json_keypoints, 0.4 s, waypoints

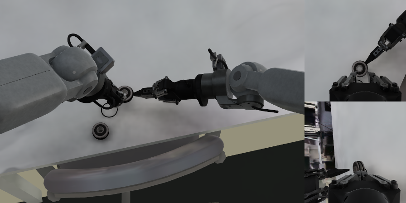R 539 -22 51, 28 86 -42, -13 -40 -91, 1. L 535 15 75, 18 -32 -93, -86 -50 1, 28. Camera 119 26 1093, 35 -8 -93, -22 -98 0
{"right": {"points": [505.6, -125.6, 102.1, 540.4, -17.9, 60.9, 537.7, -26.4, 41.9]}, "left": {"points": [513.6, 53.7, 186.7, 514.6, 2.9, 75.4, 555.8, 26.9, 75.1]}}

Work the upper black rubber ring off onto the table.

{"right": {"points": [504.3, -124.8, 78.3, 539.1, -17.2, 36.7, 536.6, -25.3, 18.6]}, "left": {"points": [516.2, 52.3, 179.2, 517.2, 1.0, 68.1, 559.0, 25.4, 67.7]}}
